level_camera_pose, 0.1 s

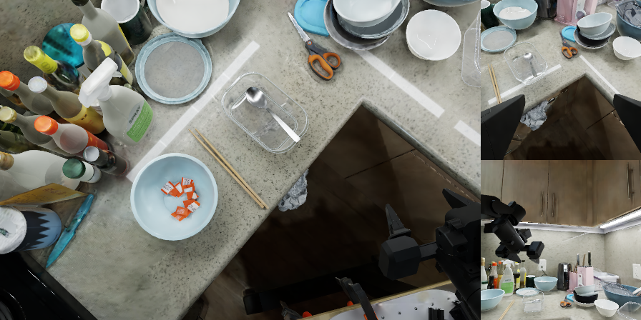R 263 529 24, -19 64 75, 96 -1 26, 86. Camera 835, 0 99 17, 100 0 0
R566632256481564575596499526086

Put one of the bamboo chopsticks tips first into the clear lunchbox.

R565633257480564574596499527086
